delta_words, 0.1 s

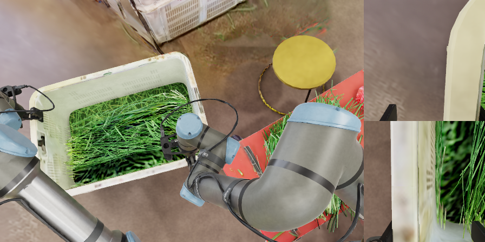R -129 1185 270, -14 99 -5, -24 1 97, 88. L -777 1185 423, 0 100 0, 97 0 24, 87. Camera 1496, -12 94 32, 99 13 0

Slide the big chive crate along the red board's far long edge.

R right 1 up 4 away 9 tipaway 1 close 1 L near 2 ccw 1 open 1
